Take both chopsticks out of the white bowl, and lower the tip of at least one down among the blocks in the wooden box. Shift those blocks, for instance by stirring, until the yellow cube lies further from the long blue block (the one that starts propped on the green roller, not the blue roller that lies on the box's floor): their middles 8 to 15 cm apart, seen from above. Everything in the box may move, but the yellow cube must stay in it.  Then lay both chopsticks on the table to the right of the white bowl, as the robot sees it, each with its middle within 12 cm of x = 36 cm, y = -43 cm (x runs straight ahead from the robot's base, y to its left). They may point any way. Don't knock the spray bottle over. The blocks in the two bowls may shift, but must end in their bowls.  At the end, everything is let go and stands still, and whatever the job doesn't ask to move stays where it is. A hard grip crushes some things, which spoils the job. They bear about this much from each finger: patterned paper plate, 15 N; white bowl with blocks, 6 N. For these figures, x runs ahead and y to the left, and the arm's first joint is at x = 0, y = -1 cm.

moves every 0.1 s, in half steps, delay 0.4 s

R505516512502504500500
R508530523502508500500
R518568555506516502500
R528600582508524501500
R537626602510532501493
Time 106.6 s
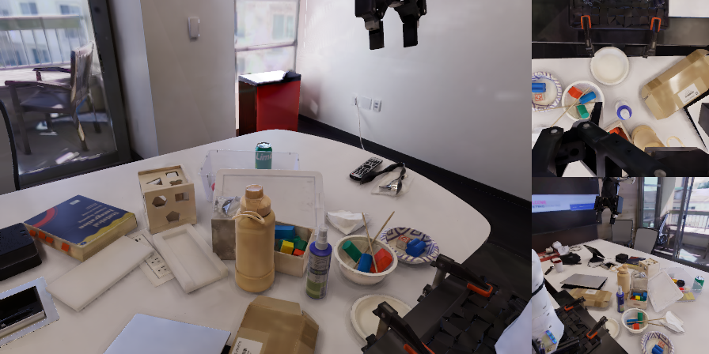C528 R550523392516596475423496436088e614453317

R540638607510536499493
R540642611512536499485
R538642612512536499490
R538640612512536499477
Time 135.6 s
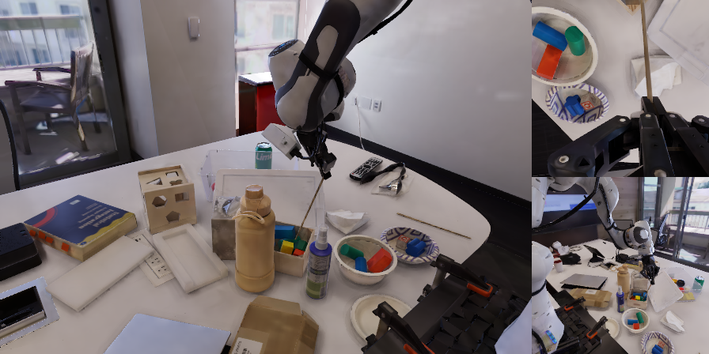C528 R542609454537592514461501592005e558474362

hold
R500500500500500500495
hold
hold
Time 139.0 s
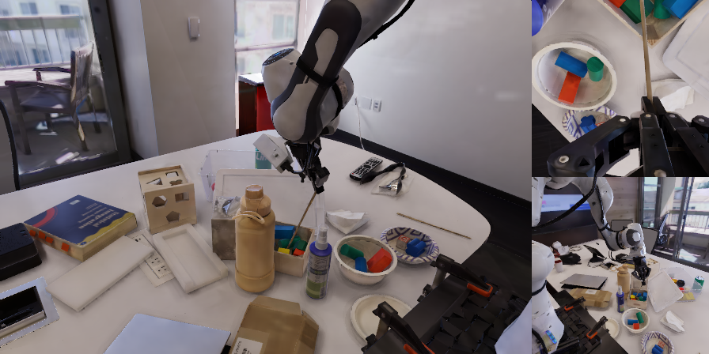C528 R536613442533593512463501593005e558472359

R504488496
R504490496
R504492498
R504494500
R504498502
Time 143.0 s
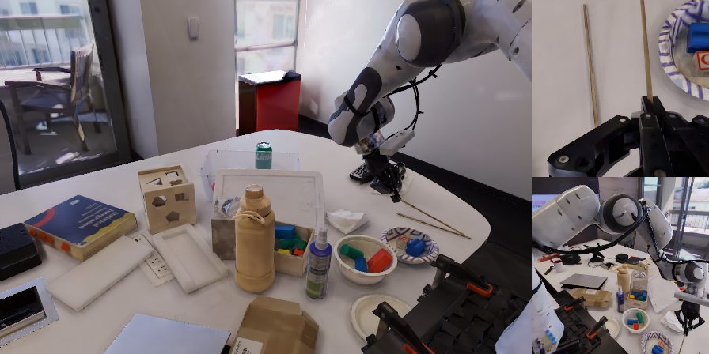C528 R603642478552580469435513425005e579514403

R497550508492496505495
R496532506492498507495
R498520502492500507495
R498516500492500507495
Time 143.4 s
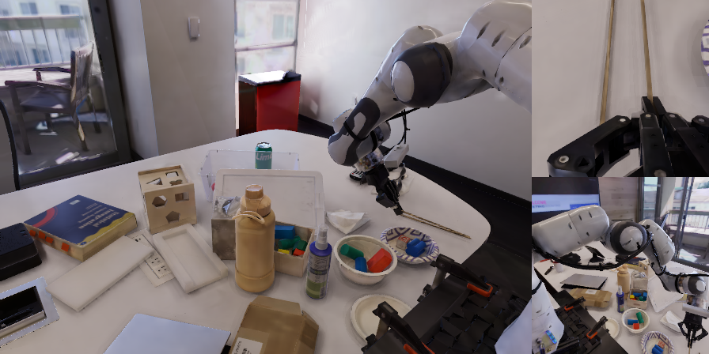C528 R608655481556577469447504415005e581530407

R500516496492502507495
R500518494492502507495
R500518498494502504514
R498512502496500504514
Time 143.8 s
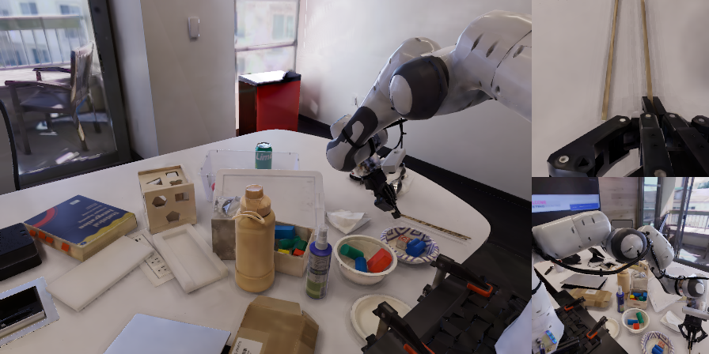C528 R607658482557576470449504414005e582535407

R496506504498500502513
R494500504
R494496502
R494496500
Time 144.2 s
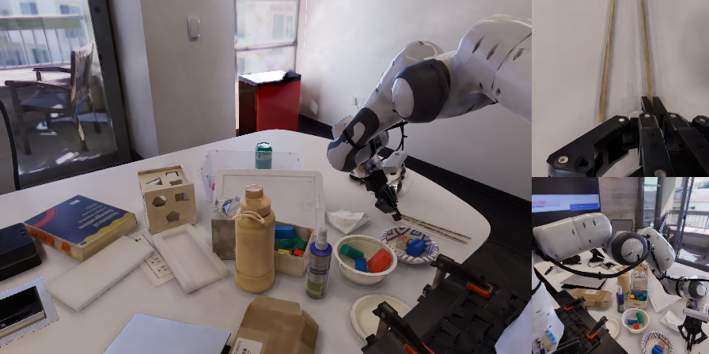C528 R608660481555576467448500414016e583537407

hold
hold
hold
hold
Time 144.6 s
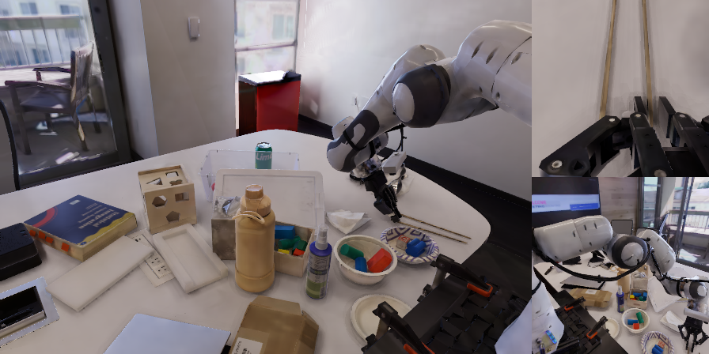C528 R607660482555577467449500414019e584539407

hold
hold
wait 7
R504498500
R502498502
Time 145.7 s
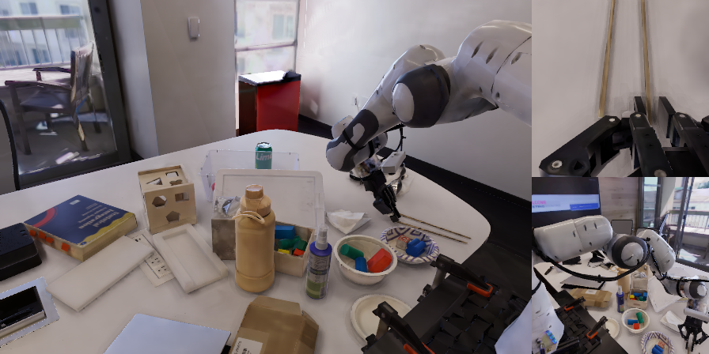C528 R607660482555577466448499414019e584539407

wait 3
R496482502
R492466505
R485422509502500502510
R481384509500500500510
R482350505500500500537
R488330497498500500531
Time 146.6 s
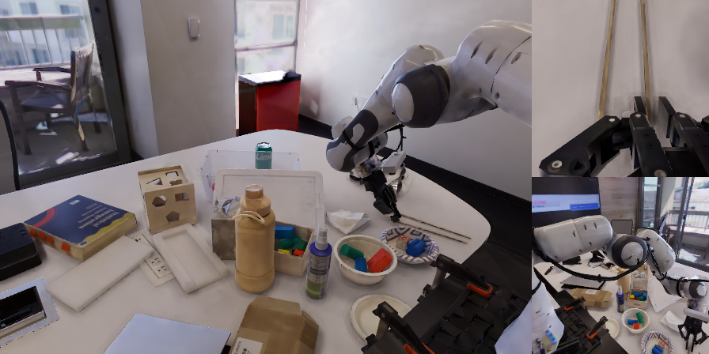C528 R607660482555577467449500414019e583538407

R493342490496500500540
R499360484496500500538
R503400482496498500536
R505432482496498500527
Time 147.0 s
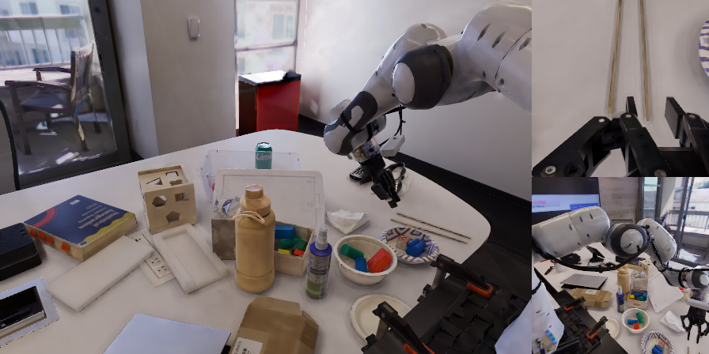C528 R604642486555577468448502414042e582526406

R507464483498498500517
R507484487498498498507
R505494492
R504498498
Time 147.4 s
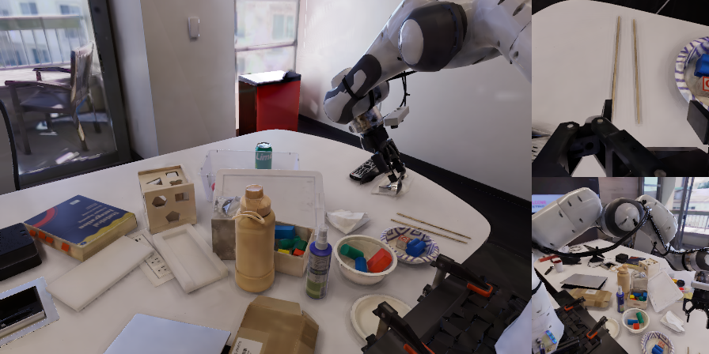C528 R603623485554578467447500415081e581513404

R504496500
R504496502
R504494504
R504494504
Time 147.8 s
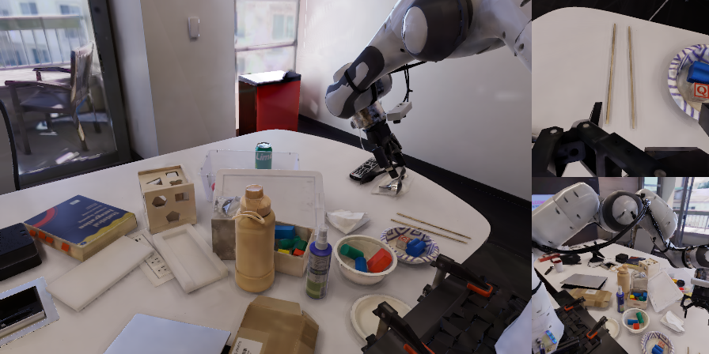C528 R603622484554577466447499415088e581510403

R502496504
hold
hold
hold
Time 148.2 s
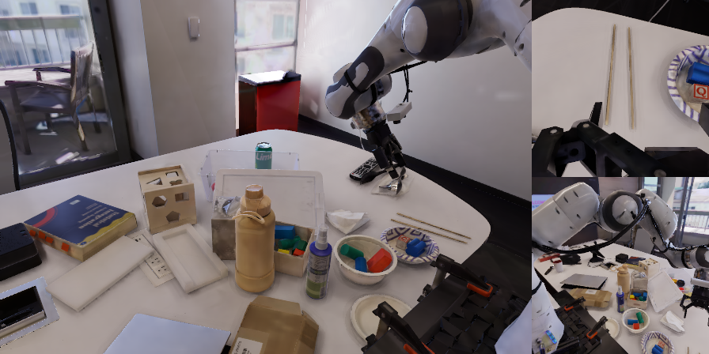C528 R604622484554577466448500415088e581510403

hold
hold
hold
hold
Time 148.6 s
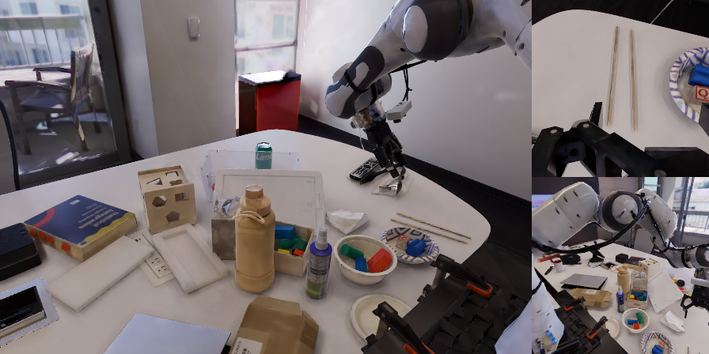C528 R604621484555577467448500415088e581509403

hold
hold
hold
hold
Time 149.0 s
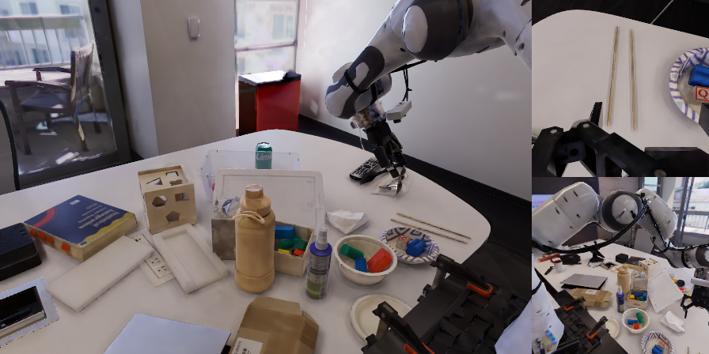C528 R604621484555577467448500414088e581509403

hold
hold
hold
hold
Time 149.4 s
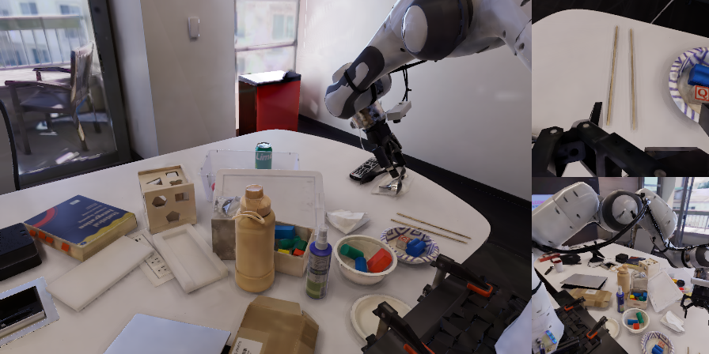C528 R604621484555577467448500414088e581509403

done
